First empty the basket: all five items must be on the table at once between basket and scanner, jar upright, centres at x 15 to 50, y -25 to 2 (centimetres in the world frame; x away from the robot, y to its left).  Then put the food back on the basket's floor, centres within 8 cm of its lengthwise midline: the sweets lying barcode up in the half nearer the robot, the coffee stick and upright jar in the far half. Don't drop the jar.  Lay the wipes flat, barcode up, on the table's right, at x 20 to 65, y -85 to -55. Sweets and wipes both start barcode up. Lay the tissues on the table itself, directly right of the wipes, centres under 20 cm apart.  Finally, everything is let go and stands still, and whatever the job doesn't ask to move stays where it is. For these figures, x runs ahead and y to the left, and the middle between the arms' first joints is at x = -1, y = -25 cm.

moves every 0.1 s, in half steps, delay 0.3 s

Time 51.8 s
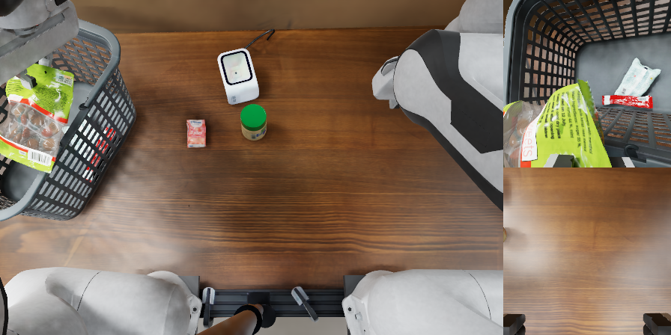C570 R577640335498600500600502500078e577554220 L414629340481591464533541585020e445547247

L576500449500488507490
L561496455498490506490
L559506456501490506490
L555516458501488506490
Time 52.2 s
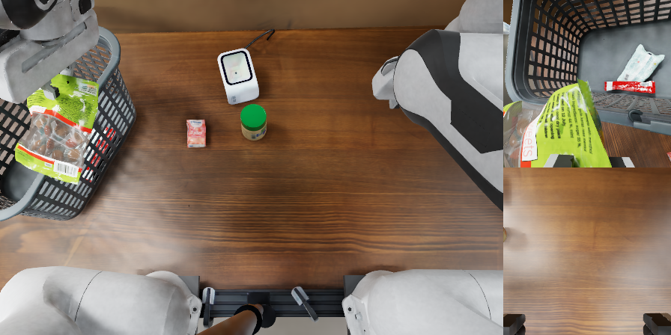C570 R577640335498600500600502500078e577554220 L424629335481591463529541586020e446547240

L560528457503488507490
L548522468505490506490
L544532473505492506490
L542540476505490506490
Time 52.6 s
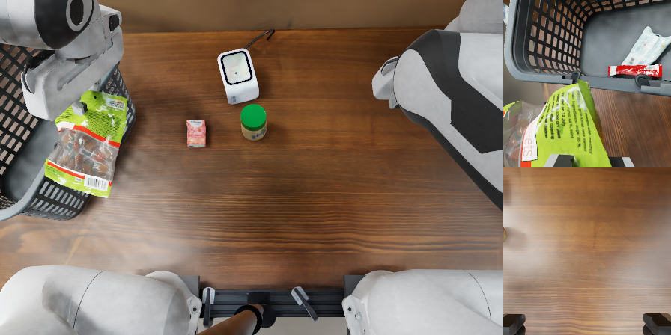C570 R577640335498600500600502500078e577554220 L434634330482590461526543587020e446547238

L546550474505490506490
L537538480505492506490
L534544483505492506490
L532552486505492506490
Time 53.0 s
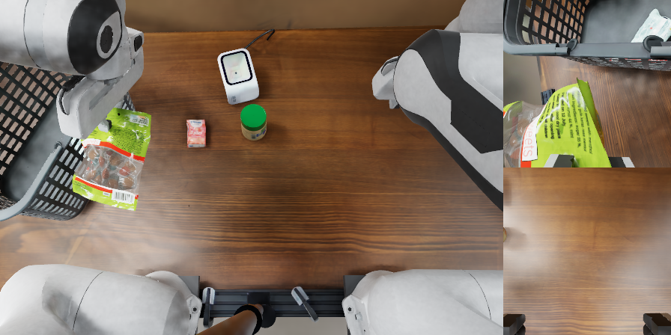C570 R577640335498600500600502500078e577554220 L442642326482590460522543588020e447547237

L535564488504490505490
L529550491503492507490
L526556494501492506490
L527562497501492506490
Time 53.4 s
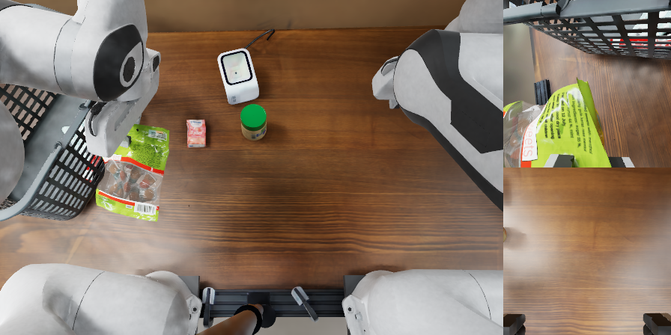C570 R577640335498600500600502500078e577554220 L447650323483591462519541589020e447547237

L530572496501492506490
L526556499500494507490
L524560500500494507490
L525564503501494506490
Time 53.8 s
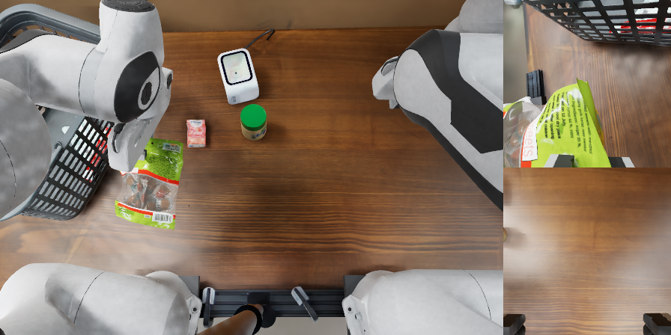C570 R577640335498600500600502500078e577554220 L451662321484591462516541590020e448547242

L526576501501494506490
L522560501501496506490
L520564502500496507490
L523570506501494506490
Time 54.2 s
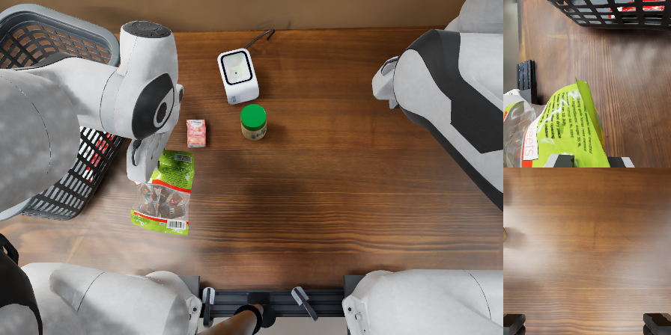C570 R577640335498600500600502500078e577554220 L454672319484591461513541590020e450546249

L525580506501494506490
L520564507501496506490
L518568506498496506490
L517566510499496504490
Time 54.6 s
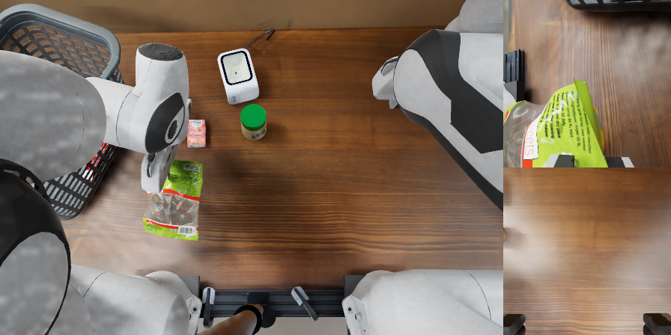C570 R577640335498600500600502500078e577554220 L457685318484591462511540591019e453547261

L516558512501496506490
L515554513
L513546516
L510538520
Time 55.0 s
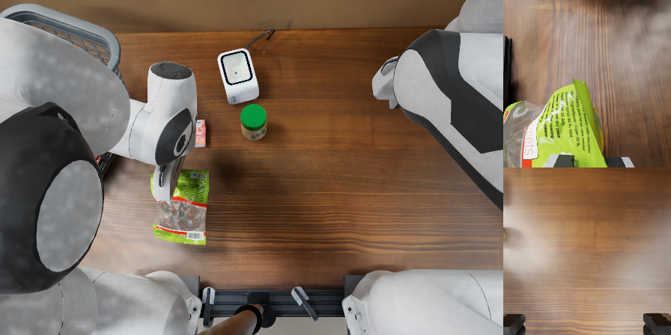C570 R577640335498600500600502500078e577554220 L459695316485591461508540591020e455550272

L509524521
L508520523
L507516525
L507516525
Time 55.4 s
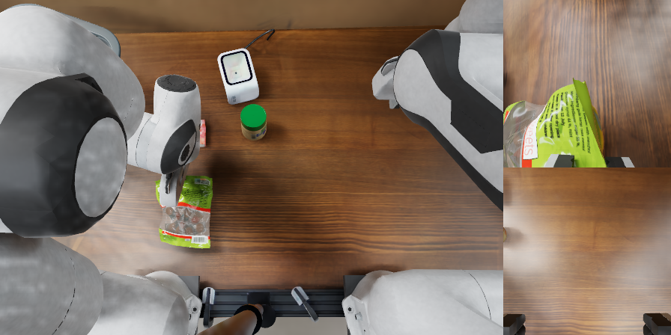C570 R577640335498600500600502500078e577554220 L459703315485591461507540591020e457553281

L507518522
L507518522
L507518522
L505512523
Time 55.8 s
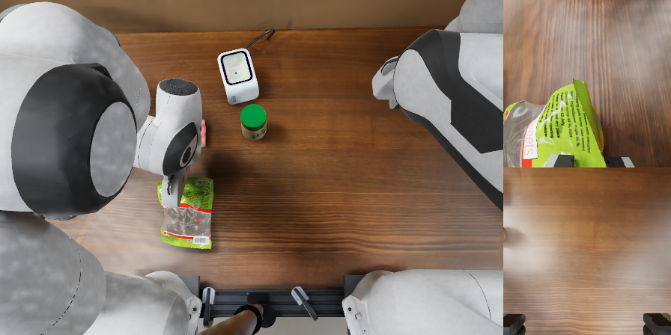C570 R577640335498600500600502500078e577554220 L460706315485591461507540591020e458554284

L505508523
L505502523
L505500523
L505498523
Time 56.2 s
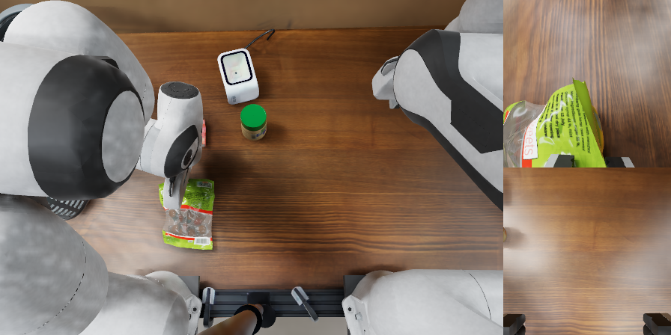C570 R577640335498600500600502500078e577554220 L460708315485591461507541591020e458556287

L505496523
L503496520
L499498512
L495498504
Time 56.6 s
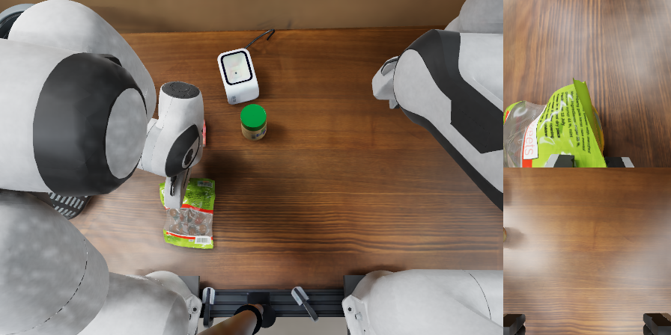C570 R577640335498600500600502500078e577554220 L460709316485591461506540591019e459556288

L493498500
L492498497
L494498498
L497498498
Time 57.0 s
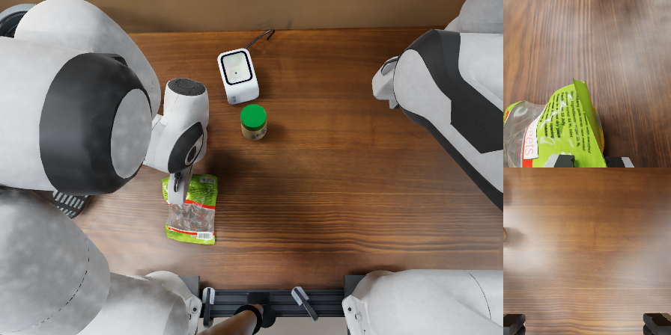C570 R577640335498600500600502500078e577554220 L461709318484591463507539592019e459557289

hold
hold
hold
L502498501500500500540
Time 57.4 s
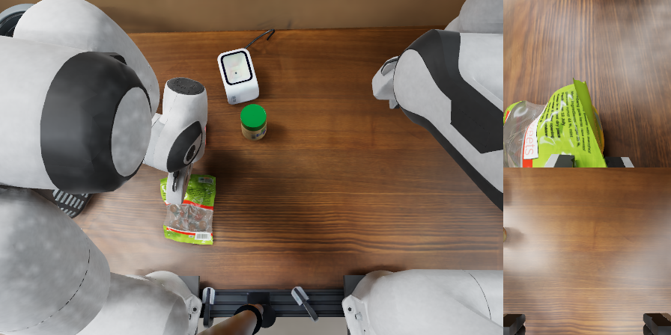C570 R577640335498600500600502500078e577554220 L460709318483591461506540591019e459557289

L500498500500500500540
L500498500500500500532
L500498500500500500510
hold
hold
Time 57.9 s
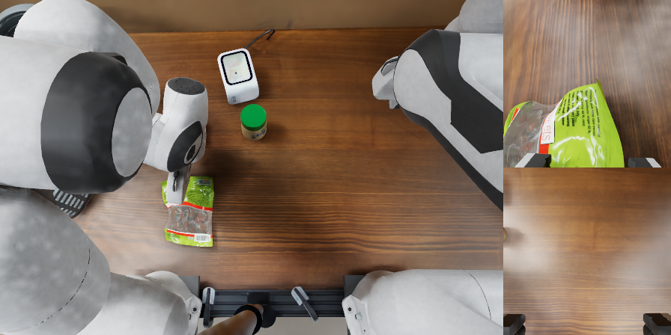C570 R577640335498600500600502500078e577554220 L460709318483591461507540591055e459557289

hold
hold
hold
L504478508
